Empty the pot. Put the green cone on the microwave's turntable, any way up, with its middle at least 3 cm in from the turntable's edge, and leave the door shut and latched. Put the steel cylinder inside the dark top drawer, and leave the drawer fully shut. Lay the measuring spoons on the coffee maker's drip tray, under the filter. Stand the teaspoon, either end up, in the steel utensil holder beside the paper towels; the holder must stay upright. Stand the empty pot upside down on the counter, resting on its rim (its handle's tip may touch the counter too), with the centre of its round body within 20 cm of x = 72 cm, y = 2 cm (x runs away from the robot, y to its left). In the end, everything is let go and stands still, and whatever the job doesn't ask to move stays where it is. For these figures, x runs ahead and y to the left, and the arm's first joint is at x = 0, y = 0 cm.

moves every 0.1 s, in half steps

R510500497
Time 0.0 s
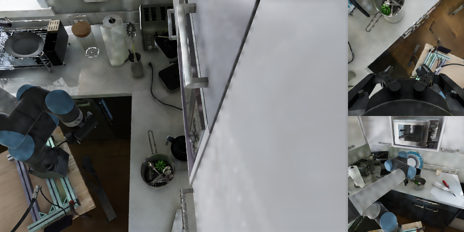C563 R404734349497600501440499420085

R536500490502500501500
R575502478505502504500
R623510465508504507500
R670524449512504509500
R712548437513506511500
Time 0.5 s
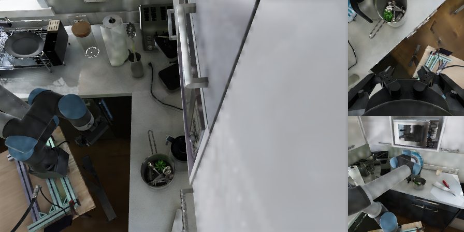C563 R417735345495600504439500421085

R739576426515506512500
R691570440512506509500
R699594436511506511500
R697616436511506511500
R702638435513506511500
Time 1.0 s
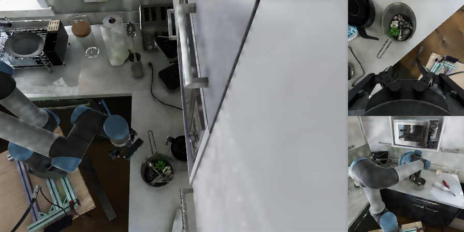C563 R449746336490599510437501423085

R658616448510506508500
R643622453510506508500
R619614461508504507500
R594596468507504505500
R564570478505502504500
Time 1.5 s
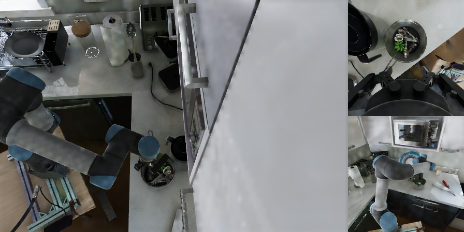C563 R470763329486598515435502424085

R539546487
R520526493
R510516497
R503510497
R501506498
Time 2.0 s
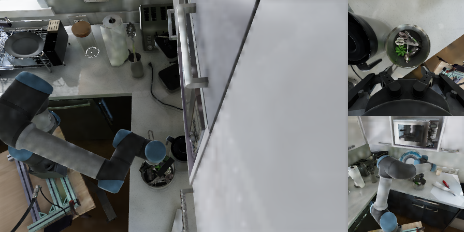C563 R474767328486598516435502424085

hold
hold
hold
hold
hold
R497498501500500500460
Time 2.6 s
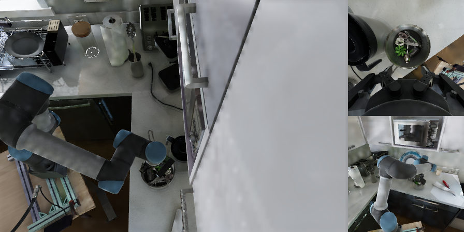C563 R474768327485598516434502425085

R497498501500500500460
R497498501500500500460
hold
R499498502500500500471
R499498502500500500487
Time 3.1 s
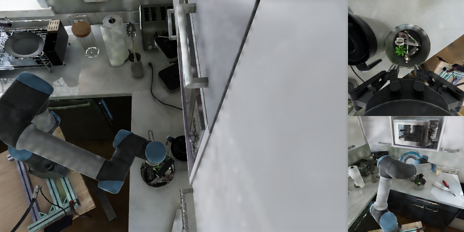C563 R474767327485598516434502425045

hold
hold
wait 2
R498560506505500509500
R485668516515498523500
R476722523521496530500
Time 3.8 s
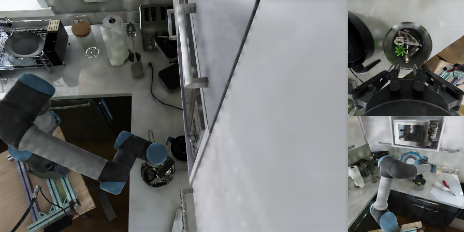C563 R473774328482597518434502425041

R477700521518496526500
R481646516514498518500
R488588508508498512500
R492548503504500506500
R497526501
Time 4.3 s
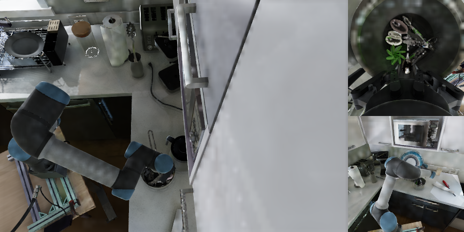C563 R471794330473593524435501424041

R498516499
R499510497
R501506498
hold
hold
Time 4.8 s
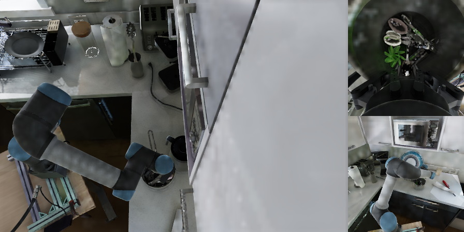C563 R471796330472593524435501424041

hold
hold
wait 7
R500498500500500500460
R500498500500500500460
R500498500500500500460
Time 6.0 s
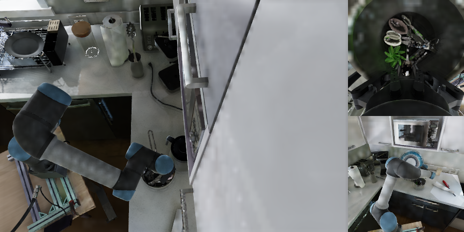C563 R471796330472593524435501424035

hold
R499498502500500500470
R500498500500500500470
R503490497506500507470
R507482494512500513490
R513468488523500524490
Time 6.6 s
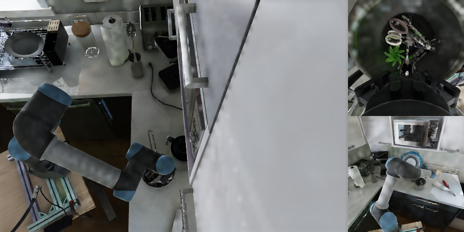C563 R471794330471592526435501424030

R517460483530500533490
R521452478538500541490
R524446477541500544490
R505438493533500537490
R487430510526500527490
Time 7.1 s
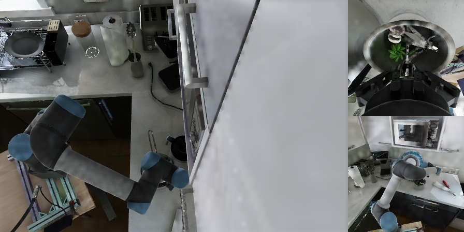C563 R474785328454579541435502424030

R466420527510496513490
R450412539497490501490
R449410538483482489490
R448408535473474481490
R451410532467468474490
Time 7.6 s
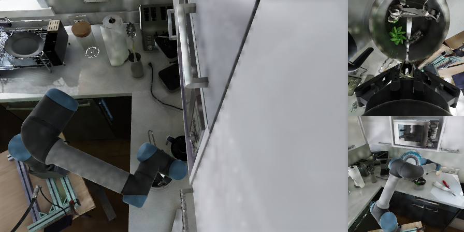C563 R468772332452580536440500420030

R454412529462466470490
R455414527460464469490
R456414526459464469490
R456414526459464469490
R456414524459464469490
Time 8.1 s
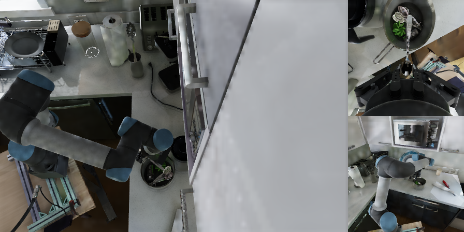C563 R461758336462592510455491411030

R458414524459464469490
R458414524459464467490
R458414524459464467490
R458414524459464467490
R457414526459462469490
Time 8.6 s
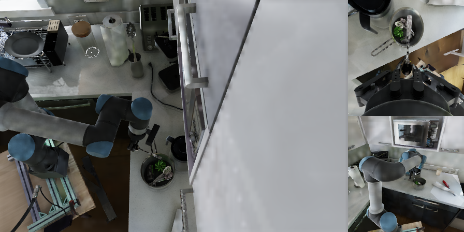C563 R455745340478596484469477408030

R457414526459462469490
R469434520468472477490
R478456513479480483490
R488478508487490490490
R494492504493494495490
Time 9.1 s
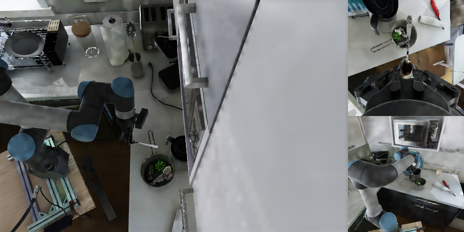C563 R451735342493594467478467408030

R497500503
hold
hold
hold
hold
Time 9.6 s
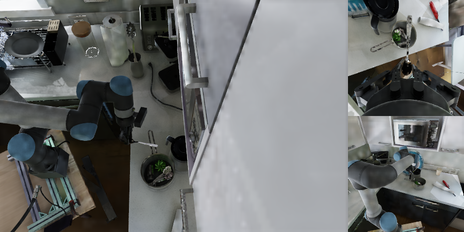C563 R450735343494594466479465409030

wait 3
R498500499
R494500500496498505490
R486498499490496509490
R473498498483492515490
R465494497477488521490
R454490497468482526490
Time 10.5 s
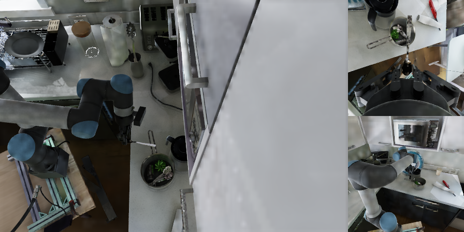C563 R447735343490591460484459410030

R448482495460476531490
R446472496453470537490
R446462496445464541490
R449450497439458545490
R459436501432450547490
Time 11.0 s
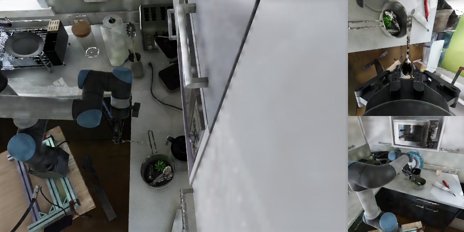C563 R439731342482576437507437422030

R471420508427442549490
R488408519423436549490
R506396535421428548490
R526388553419420548490
R547384578417414547490
